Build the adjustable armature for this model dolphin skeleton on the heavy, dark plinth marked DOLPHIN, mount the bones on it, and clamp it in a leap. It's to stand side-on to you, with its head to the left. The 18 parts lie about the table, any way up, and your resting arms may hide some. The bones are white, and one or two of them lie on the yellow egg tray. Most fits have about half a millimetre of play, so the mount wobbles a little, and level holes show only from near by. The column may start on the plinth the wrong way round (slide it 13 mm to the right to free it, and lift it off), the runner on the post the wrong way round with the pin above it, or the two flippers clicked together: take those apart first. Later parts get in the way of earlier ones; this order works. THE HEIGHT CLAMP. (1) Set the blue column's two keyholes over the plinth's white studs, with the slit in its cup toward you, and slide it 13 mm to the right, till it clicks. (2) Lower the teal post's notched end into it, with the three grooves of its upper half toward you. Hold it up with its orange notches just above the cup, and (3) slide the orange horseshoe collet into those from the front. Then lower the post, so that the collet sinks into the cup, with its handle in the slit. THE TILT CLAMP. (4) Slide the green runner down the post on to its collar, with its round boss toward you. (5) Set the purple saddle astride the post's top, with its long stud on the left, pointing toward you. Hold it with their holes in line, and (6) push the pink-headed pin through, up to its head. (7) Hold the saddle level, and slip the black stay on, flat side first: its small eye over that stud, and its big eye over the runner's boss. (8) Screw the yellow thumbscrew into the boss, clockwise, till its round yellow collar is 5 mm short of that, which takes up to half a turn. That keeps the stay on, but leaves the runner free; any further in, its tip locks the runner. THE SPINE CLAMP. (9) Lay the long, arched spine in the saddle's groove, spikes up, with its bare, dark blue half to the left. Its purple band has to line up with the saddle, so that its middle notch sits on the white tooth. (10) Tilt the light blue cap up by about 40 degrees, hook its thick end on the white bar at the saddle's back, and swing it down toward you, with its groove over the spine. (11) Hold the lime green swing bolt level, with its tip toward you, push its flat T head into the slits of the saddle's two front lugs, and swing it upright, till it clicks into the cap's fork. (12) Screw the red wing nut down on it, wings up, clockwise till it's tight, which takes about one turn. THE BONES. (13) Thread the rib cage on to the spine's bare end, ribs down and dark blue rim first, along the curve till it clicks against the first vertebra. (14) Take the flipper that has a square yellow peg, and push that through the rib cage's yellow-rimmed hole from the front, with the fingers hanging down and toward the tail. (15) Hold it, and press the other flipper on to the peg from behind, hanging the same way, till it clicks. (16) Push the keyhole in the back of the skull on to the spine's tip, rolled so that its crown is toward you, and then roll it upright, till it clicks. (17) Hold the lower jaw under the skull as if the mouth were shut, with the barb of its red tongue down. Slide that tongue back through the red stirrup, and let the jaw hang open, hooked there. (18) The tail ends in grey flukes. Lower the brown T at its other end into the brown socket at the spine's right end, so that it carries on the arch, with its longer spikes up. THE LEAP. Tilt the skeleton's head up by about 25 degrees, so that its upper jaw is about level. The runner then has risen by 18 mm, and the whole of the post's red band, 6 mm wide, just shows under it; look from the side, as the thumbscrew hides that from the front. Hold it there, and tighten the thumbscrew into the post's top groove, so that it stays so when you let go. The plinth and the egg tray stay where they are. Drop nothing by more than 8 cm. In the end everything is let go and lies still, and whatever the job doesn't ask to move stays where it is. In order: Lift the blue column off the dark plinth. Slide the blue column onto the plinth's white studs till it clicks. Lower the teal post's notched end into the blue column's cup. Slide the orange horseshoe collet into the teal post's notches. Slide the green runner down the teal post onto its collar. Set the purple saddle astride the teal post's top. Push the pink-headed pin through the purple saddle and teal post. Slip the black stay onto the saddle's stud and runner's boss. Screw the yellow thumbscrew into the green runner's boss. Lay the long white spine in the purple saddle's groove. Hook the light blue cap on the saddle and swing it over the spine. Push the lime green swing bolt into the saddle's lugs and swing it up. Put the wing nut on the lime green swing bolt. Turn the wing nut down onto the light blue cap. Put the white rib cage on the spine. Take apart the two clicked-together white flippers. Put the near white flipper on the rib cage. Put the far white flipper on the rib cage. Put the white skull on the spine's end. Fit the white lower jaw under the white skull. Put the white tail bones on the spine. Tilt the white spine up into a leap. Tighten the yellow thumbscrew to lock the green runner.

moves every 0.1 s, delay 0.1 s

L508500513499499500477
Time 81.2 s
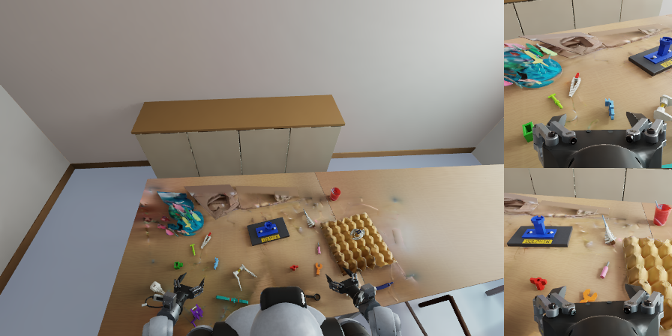C549 R586793341475558578596502529090e594747195 L428790340518556581597504476090e431743190

L515500526498497500477
L523496534499498500483
L516496521500500499495e474508519
L516496521500500499500e457494521
L517502525497498501500
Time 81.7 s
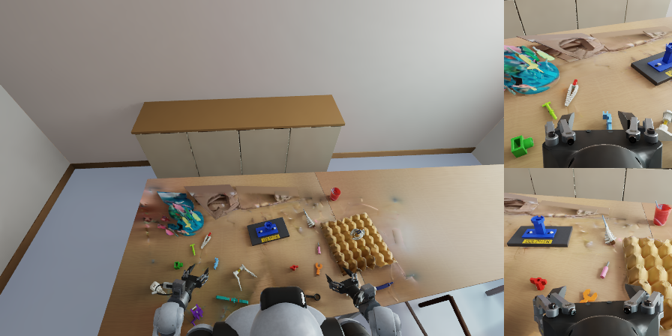C549 R586793341475558578596502529090e594747195 L433790351514559580598503481067e420750202

L524500531497499500500
L517499518e451484535
L516500517498500501500e464493537
L519502523497497500500
L525499530498498500500
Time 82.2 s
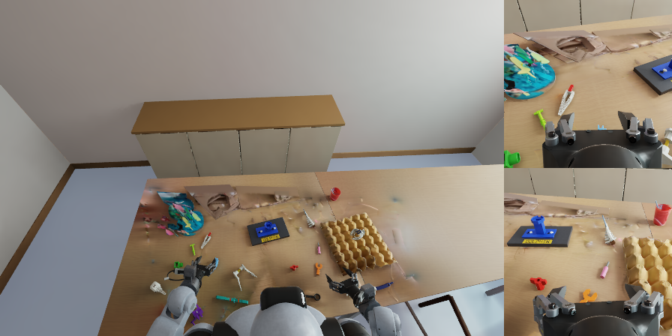C549 R586793341475558578596502529090e594747195 L441790362511562578599502485067e399746220

L526500529497498500500e473506567
L527499529497498500500e480508570
L527498529497497501500
L517498518
L520498518499499499500e502509539
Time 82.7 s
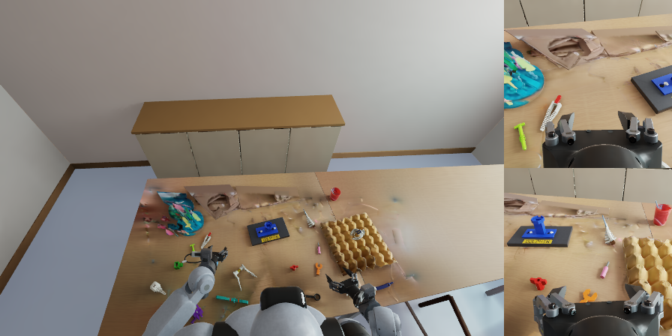C549 R586793341475558578596502529090e594747195 L452791375506567574600502491067e391753251

L523501521497497500500e507512550
L528498527497497500500
L520498518
L519499517499498500500e511507535
L523501519497496500500e519510545
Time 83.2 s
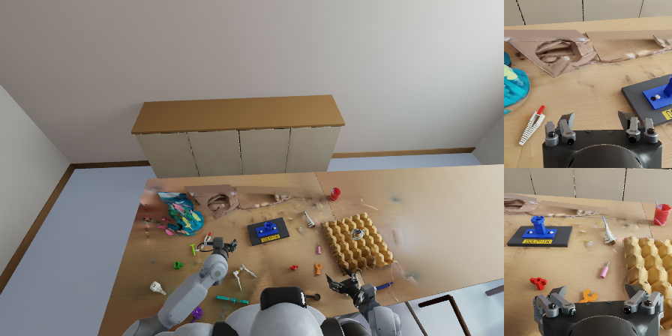C549 R586793341475558578596502529090e594747195 L463791384501570571600502496067e398760273

L531498524497496500500
L519498516
L521500514498498499500e513498534
L525501517496496500500e518496543
L532499522496496500500
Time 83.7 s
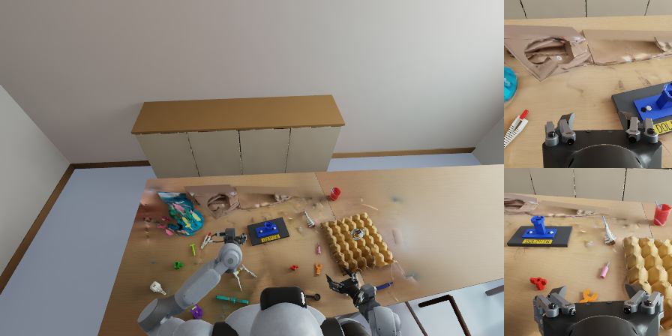C549 R586793341475558578596502529090e594747195 L473791391498574568600501502067e406762290

L520499515
L518499513498498501500e491455549
L526501514496496500500e492433567
L527496521497496503500
L530498518497495503500
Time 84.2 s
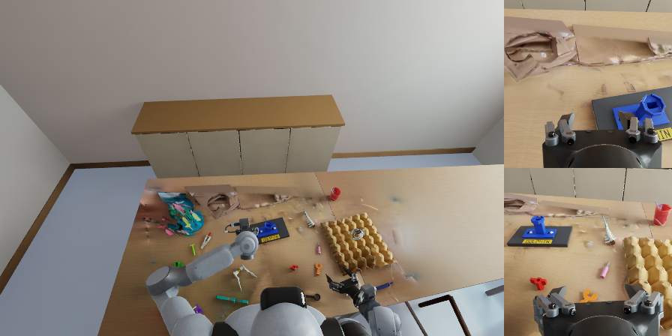C549 R586793341475558578596502529090e594747195 L489792399494579561600500510067e413745318

L533499514496495502500e530448551
L531497515497495502500
L531497510497495501500
L530499503496495501500
L525498502497496501500e531469522
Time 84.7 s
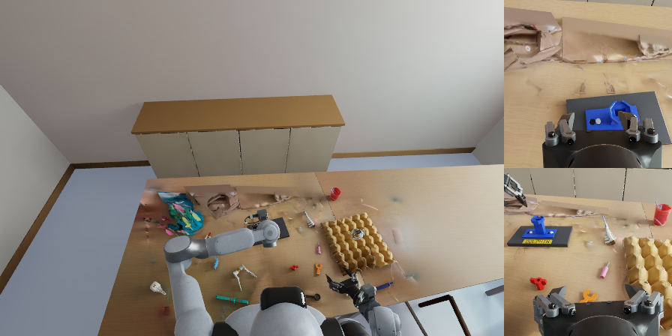C549 R586793341475558578596502529090e594747195 L504792401489583554598502518067e426727337

L520498503499497501500
L511499503
L507504502499498500500e511483507
L505507504e511479508
L504505507
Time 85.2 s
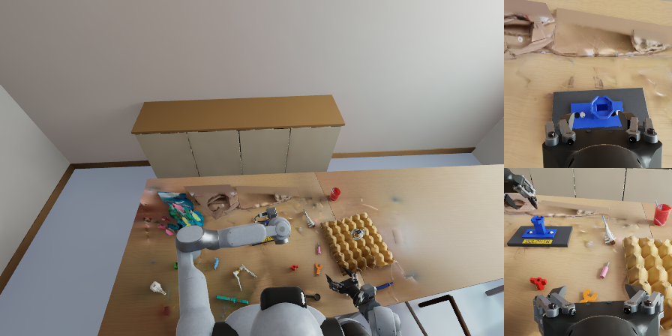C549 R586793341475558578596502529090e594747195 L512793402486585551598503522067e436717343

L504506504499499501500
L505506503e510484505
L504506502e509479505
L501502505
L502503504500499500500
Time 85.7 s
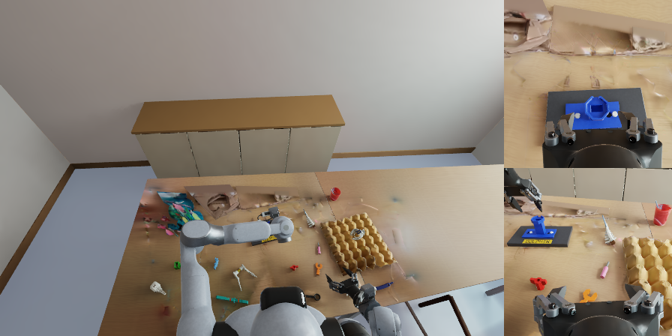C549 R586793341475558578596502529090e594747195 L515796403485585550597504523067e441711345

L504504503
L502503501e506491502
L502501499e504490502
L499498502
hold
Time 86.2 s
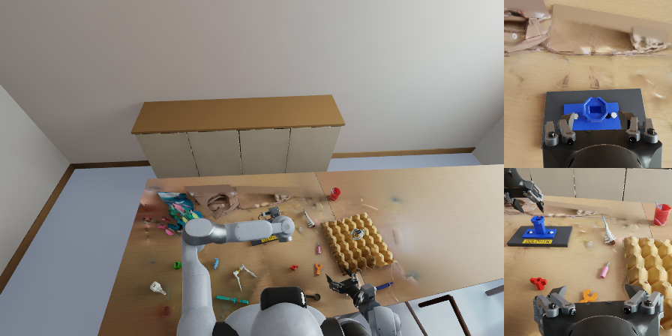C549 R586793341475558578596502529090e594747195 L515797404485585550597503524067e443708346

hold
L500507504
L499515508
L496520508
L496518507
L497514505
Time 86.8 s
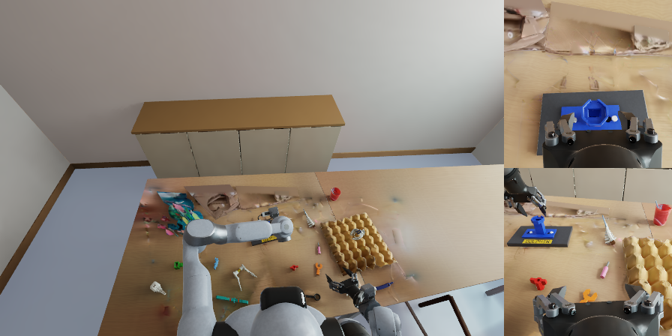C549 R586793341475558578596502529090e594747195 L515802407485585550597503524067e444710346

L500510505499500501481
L502508504499500501481e509500502
L503507504499500500486
L500504504
L503500502
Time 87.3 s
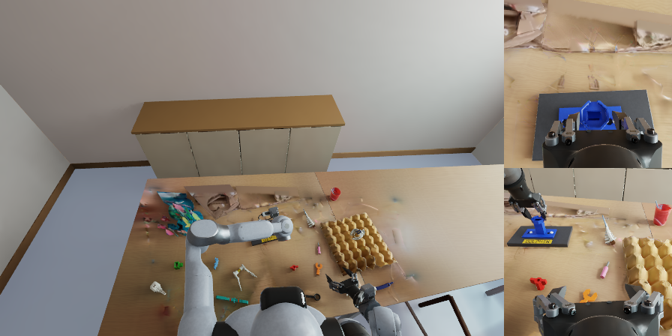C549 R586793341475558578596502529090e594747195 L515807409484586549597504524049e446712346

L507500500
L509499501500501498500
L511499501501502497500
L508498500
L502500499
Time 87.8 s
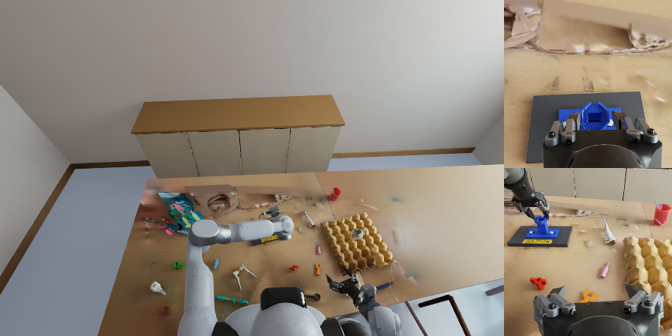C549 R586793341475558578596502529090e594747195 L517806410486586550597502523048e447712346

hold
hold
L500502498499500501500
L499504498499500502500
L499503499499500502460
L499502499500500501460
